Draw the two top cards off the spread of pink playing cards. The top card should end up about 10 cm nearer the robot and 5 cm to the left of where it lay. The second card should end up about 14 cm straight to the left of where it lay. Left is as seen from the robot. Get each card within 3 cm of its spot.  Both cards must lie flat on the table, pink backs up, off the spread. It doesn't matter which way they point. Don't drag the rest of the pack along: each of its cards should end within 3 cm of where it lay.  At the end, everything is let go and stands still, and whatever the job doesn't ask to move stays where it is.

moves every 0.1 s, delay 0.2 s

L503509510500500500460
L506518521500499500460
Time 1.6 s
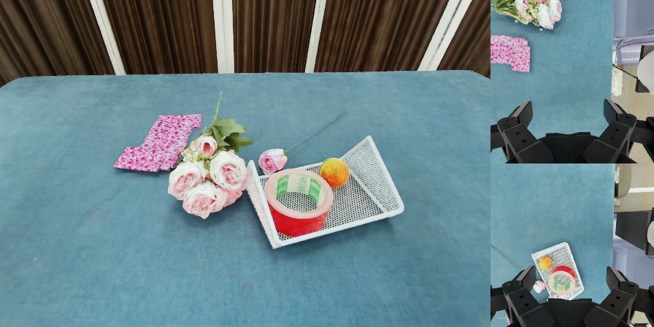C545 R564514298498600502495502400085e561431178 L439517301501600498498498400085e435429187

L509525528500499500460
L509524529500500500460
L508521526501500500460
L505514516500499500460
L506516516500499500460
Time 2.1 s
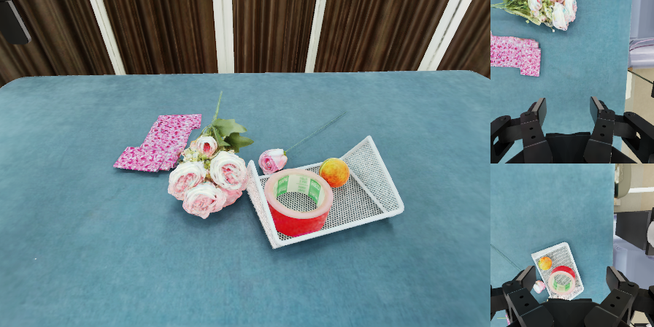C545 R564514298498600502495502400085e561431178 L442528313500600499499499400044e436424201

L507519520500500500465
L509527526500500500474
L506519518500499500484
L505515515501499499493
L505519516
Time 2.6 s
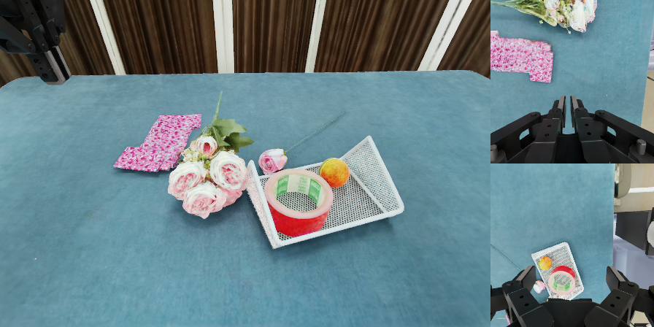C545 R564514298498600502495502400085e561431178 L445539323500600498500498400001e437422218

L507530522
L506522517
L505517514
L505520514
L506533519
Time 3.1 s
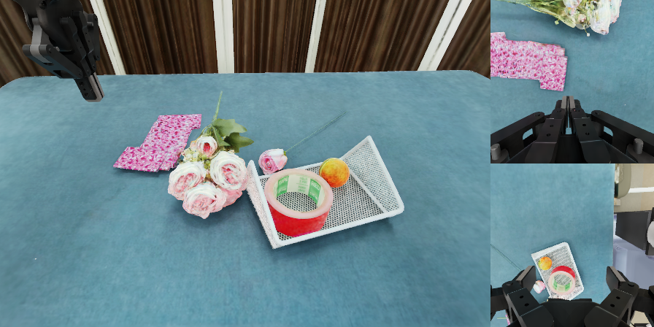C545 R564514298498600502495502400085e561431178 L447548331501600499500499400001e438423233

L505524514
L504519511500499501499
L503521510
L504533513
L503526510
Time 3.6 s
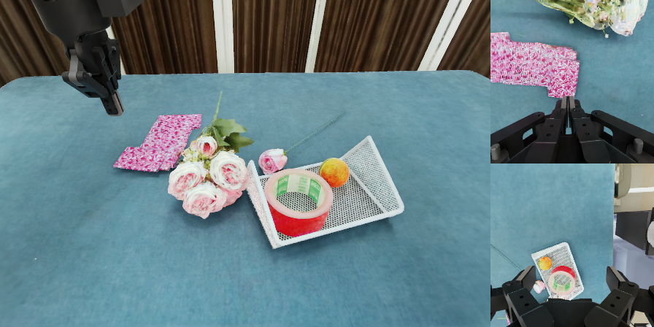C545 R564514298498600502495502400085e561431178 L449561337500600499501499400001e439426245

L501516506
L501512503501499500499
L501518502
L501517502
L501511502
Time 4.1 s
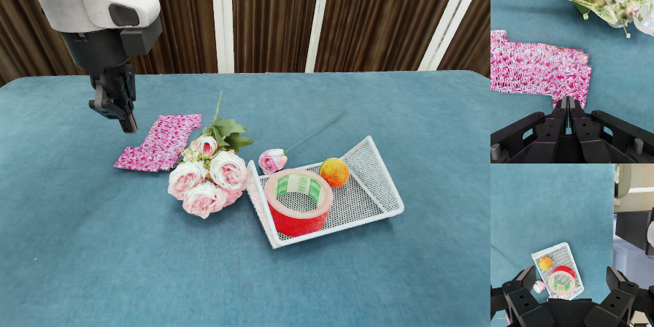C545 R564514298498600502495502400085e561431178 L450573340500600499501499400001e440430255

L501507503
L501508502
L501509502
L500508502
L500508502
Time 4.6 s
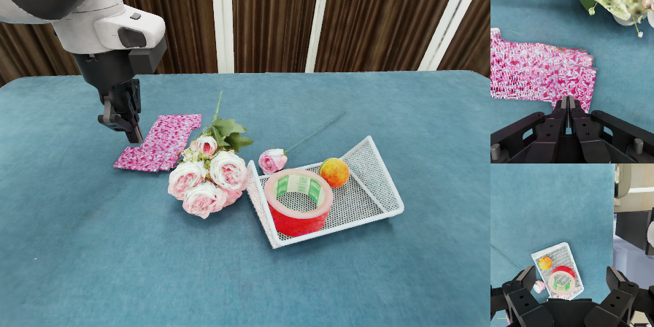C545 R564514298498600502495502400085e561431178 L451577340500600499501499400001e441433260

L500505502
L501502501
hold
hold
hold
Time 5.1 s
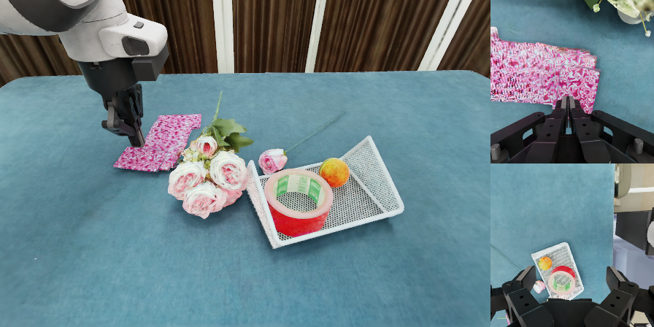C545 R564514298498600502495502400085e561431178 L451579341500600499501499400001e441434261

hold
L500503498
L499505497
L499506497
L499506497
L500506496
L500506497
L500506498
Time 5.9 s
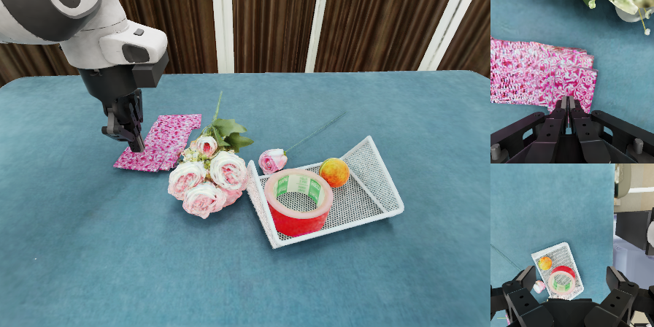C545 R564514298498600502495502400085e561431178 L450581339500600499502499400001e441434262

L500506497
L500506497
L500506498
L500506501
L500506501
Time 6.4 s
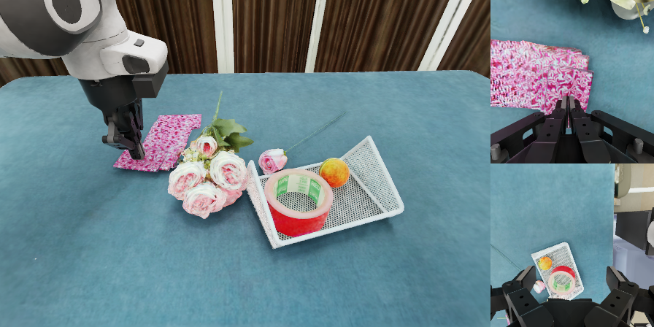C545 R564514298498600502495502400085e561431178 L450584337500600499501499400001e441435263

L500506501
L500507501
L500500500
hold
hold
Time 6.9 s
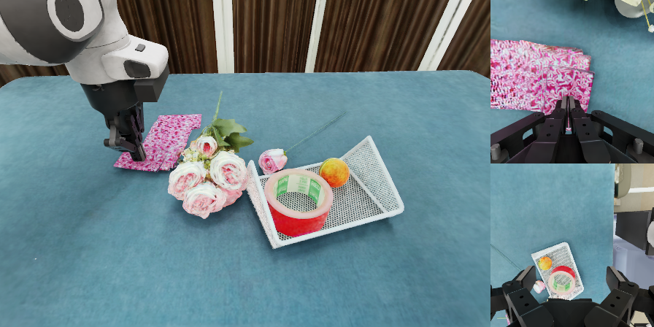C545 R564514298498600502495502400085e561431178 L450585338500600500501500400001e441435264

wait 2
L498501498
L497502496
L492502491
L489502487
L485503482
L485504480
L487504478
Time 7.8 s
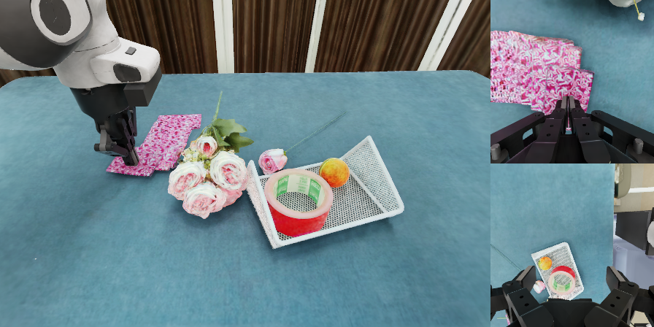C545 R564514298498600502495502400085e561431178 L446585333500600499502499400001e440434262

L488503478
L489504478
L490504479
L492504479
L493502480
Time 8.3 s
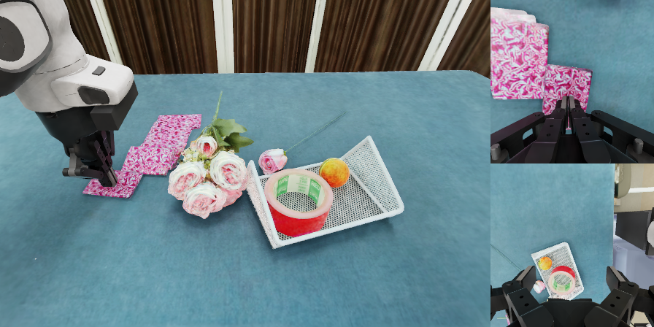C545 R564514298498600502495502400085e561431178 L440587322500600499502499400001e438432258

L495503484
L496501487
L497501488
L497501487
L497501490
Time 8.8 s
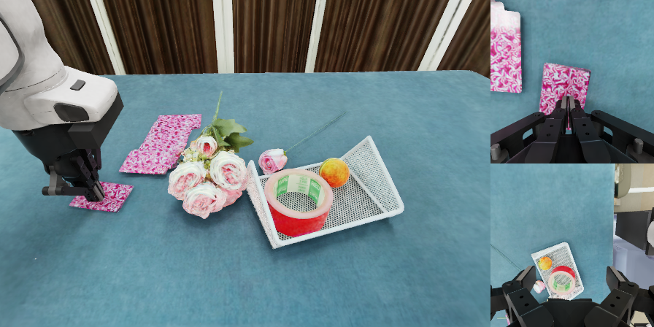C545 R564514298498600502495502400085e561431178 L438587315500600499502499400001e437430255

L498501494
L498501494
L498501493
L498501491
L498501494
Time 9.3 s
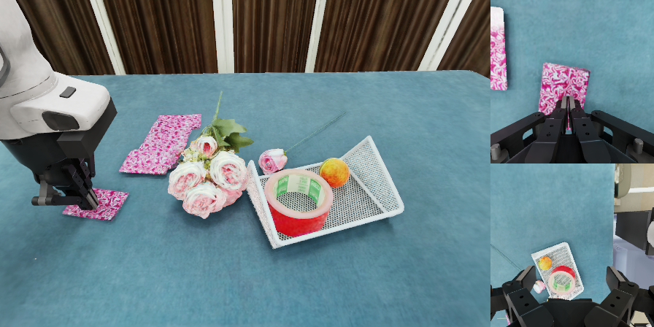C545 R564514298498600502495502400085e561431178 L437587311500600500502500400001e437429253

L499501498
hold
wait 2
L500500500
hold
hold
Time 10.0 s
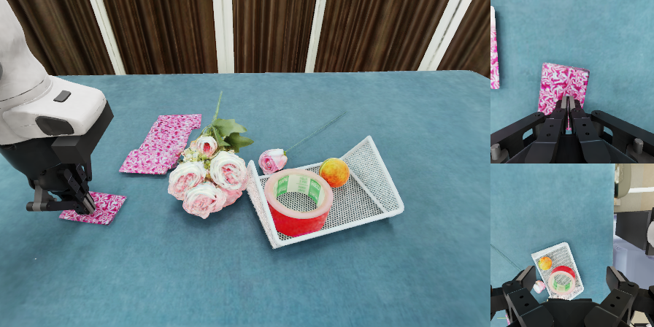C545 R564514298498600502495502400085e561431178 L437587310500600500502500400001e437429252

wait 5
L501494502
L503489504
L510482514
L517481522
L513489517
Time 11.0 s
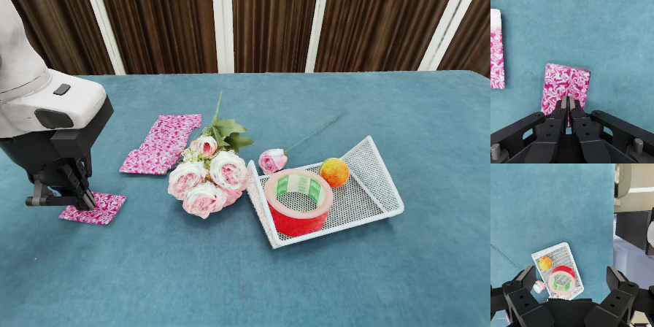C545 R564514298498600502495502400085e561431178 L438583312500600500501499400001e437428251

L513494517
L514496521
L514496520
L515498520
L514499522
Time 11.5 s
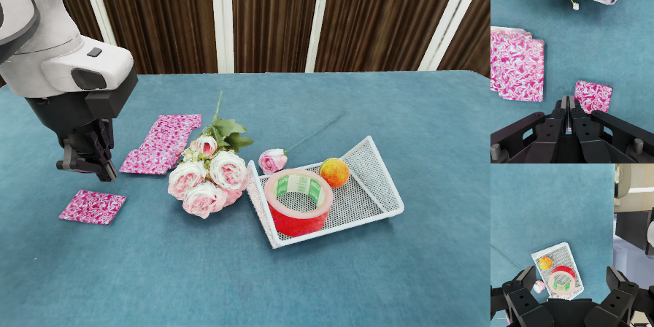C545 R564514298498600502495502400085e561431178 L447579323500600499501499400001e439428251

L513499520
L513501518
L509502516
L512502520
L509501512
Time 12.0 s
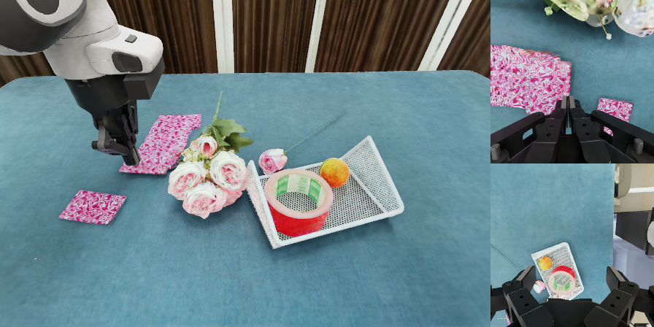C545 R564514298498600502495502400085e561431178 L452580332501600499501499400001e441431257

L505503508
L504504507
L505506509
L505504508
L503502507
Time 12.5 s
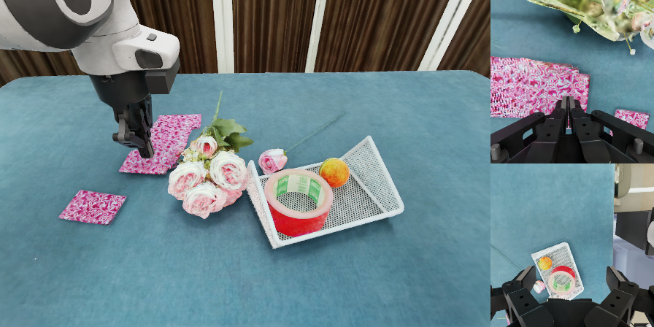C545 R564514298498600502495502400085e561431178 L456582337500600499501499400001e442434261

L503502506
L504504506
L504504506
L502501505
L500499502
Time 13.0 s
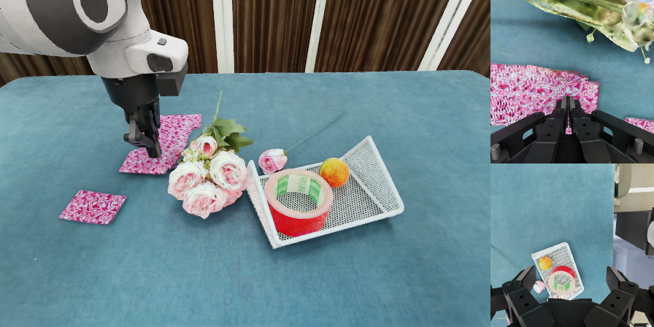C545 R564514298498600502495502400085e561431178 L458584339501600499501499400001e443436264

hold
hold
hold
hold
hold
hold
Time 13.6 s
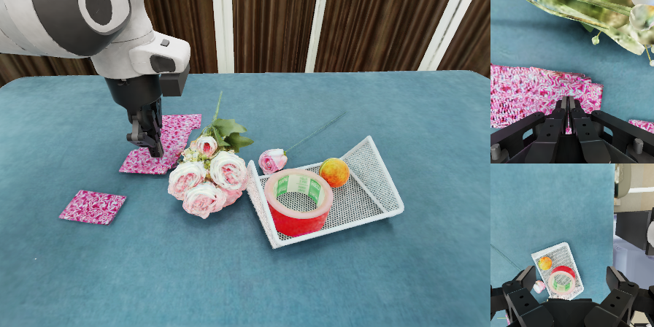C545 R564514298498600502495502400085e561431178 L458584340500600499501499400001e443436265

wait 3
L501501498
L501504497
L501505497
L500506500
L497506503
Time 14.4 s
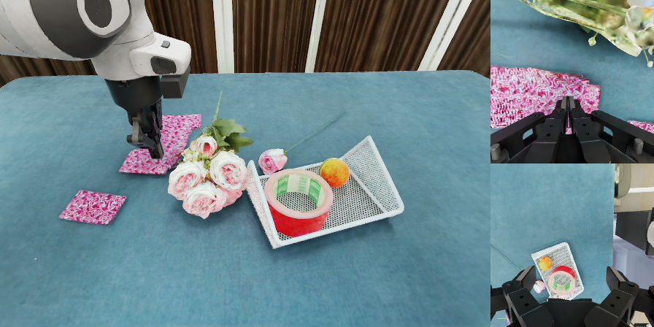C545 R564514298498600502495502400085e561431178 L458585339500600499501499400001e443436265

L495505504
L487505506
L481505507
L474504509
L473504509
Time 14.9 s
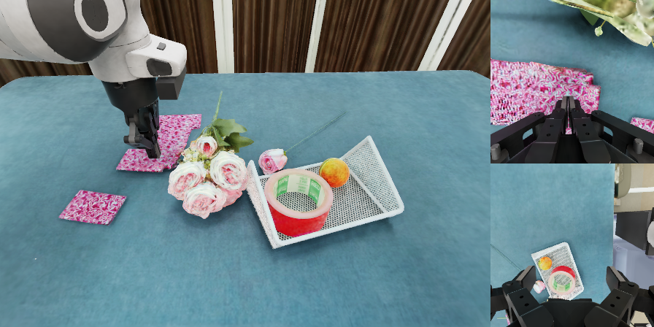C545 R564514298498600502495502400085e561431178 L454585341500600500502500400001e442437266

L473504508
L473506506
L473507503
L472508502
L473507498
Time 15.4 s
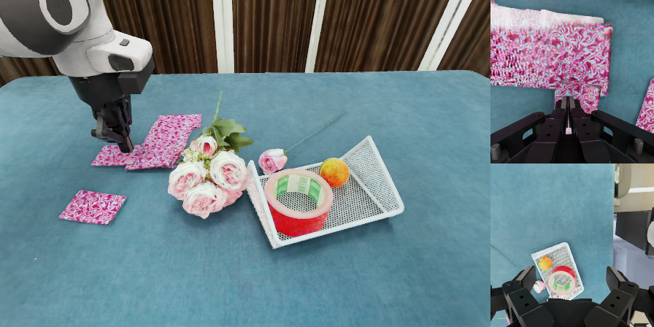C545 R564514298498600502495502400085e561431178 L439586345500600500502500400001e437438268

L477504499
L477502498e491500500
L472502497
L490501496
L497502496
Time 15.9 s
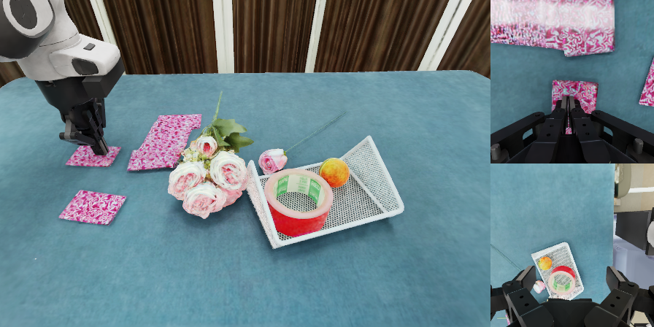C545 R564514298498600502495502400085e561431178 L426587344500600500502500400001e433438268

L493503496
L493504497
L494502497
L494502496
L491502495
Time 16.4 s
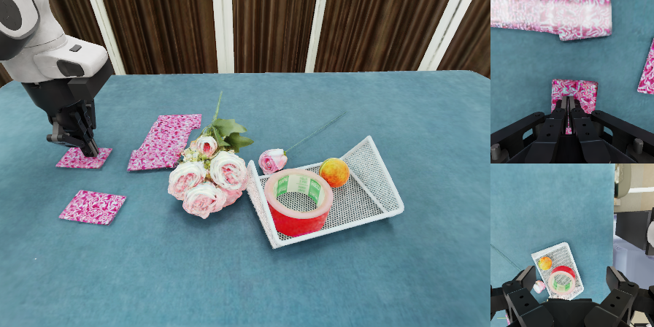C545 R564514298498600502495502400085e561431178 L425587343500600500502500400001e432438268

L492503496
L497503498
L500502498
L500503498
L500503498
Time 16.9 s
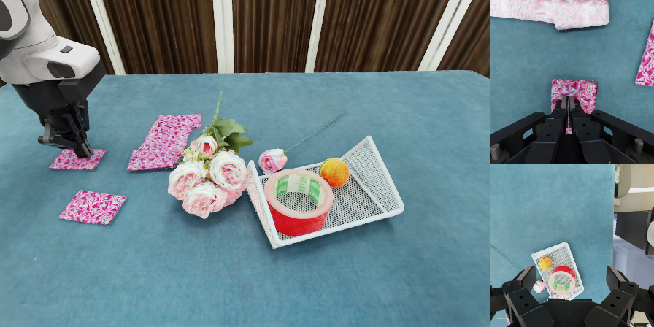C545 R564514298498600502495502400085e561431178 L422587342500600500502500400001e431438267

L500500500
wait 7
L500490500
L500479500
L501458497500500500540
L501446493500500500540
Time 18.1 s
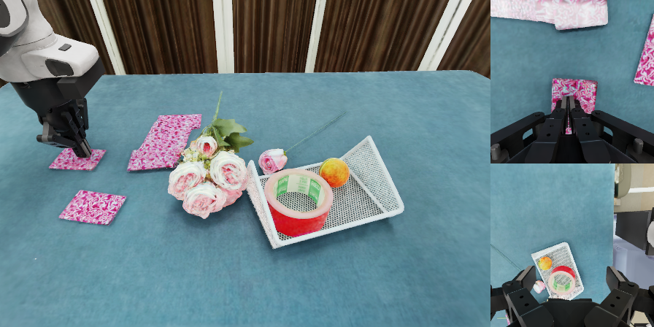C545 R564514298498600502495502400085e561431178 L422583342500600499502499400001e431435263

L501442488500500500540
L500445486500500500540
L500449483500500500540
L501448482500500500540
L501470488500500500540
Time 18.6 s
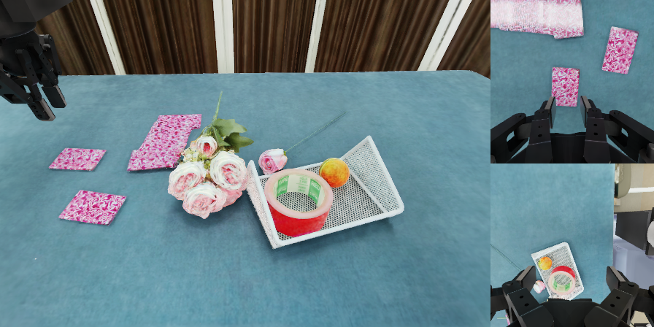C545 R564514298498600502495502400085e561431178 L422555337500600500501500400039e434426244

L500493496500500500537
L500509501500500500528
L500504502500500500519
L500497501500500500511
hold
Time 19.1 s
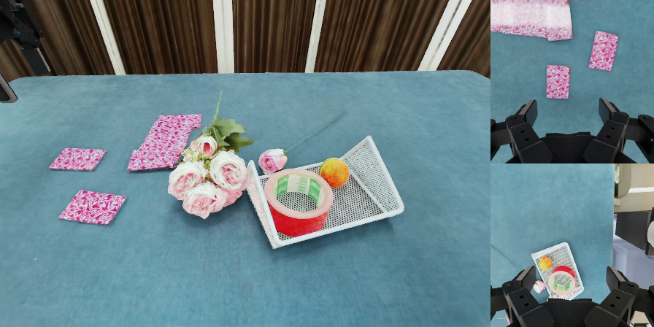C545 R564514298498600502495502400085e561431178 L422547334500600500501500400082e435423234

L500502500
L500502500
hold
hold
hold
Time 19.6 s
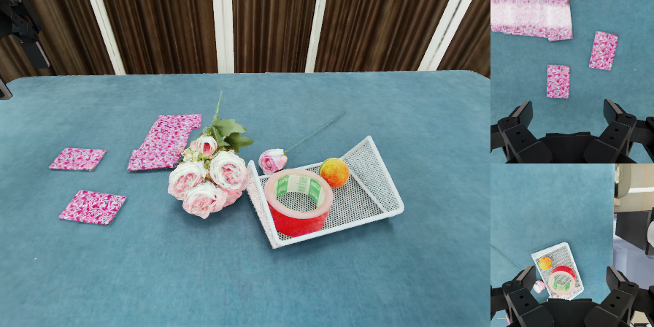C545 R564514298498600502495502400085e561431178 L422547334500600500501500400084e435423234

hold
hold
hold
hold
hold
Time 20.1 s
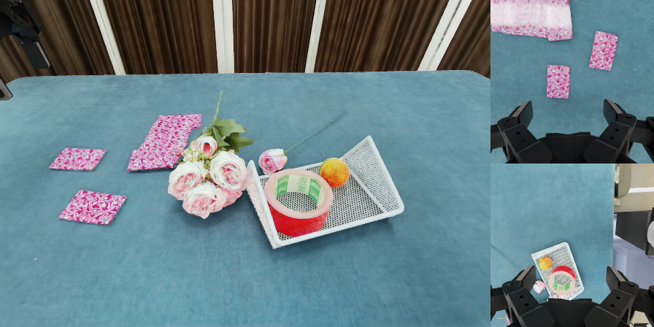C545 R564514298498600502495502400085e561431178 L422547334500600500501500400084e435423234

hold
hold
hold
hold
hold
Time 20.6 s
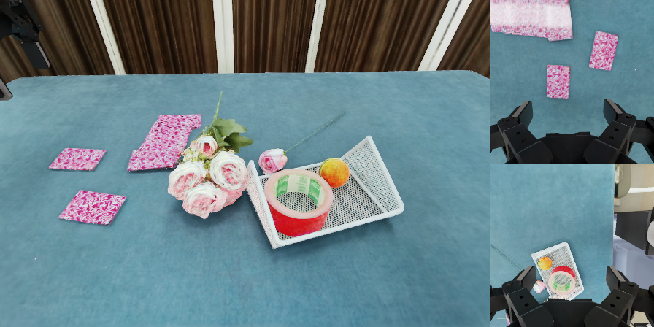C545 R564514298498600502495502400085e561431178 L422547334500600500501500400084e435423234

done
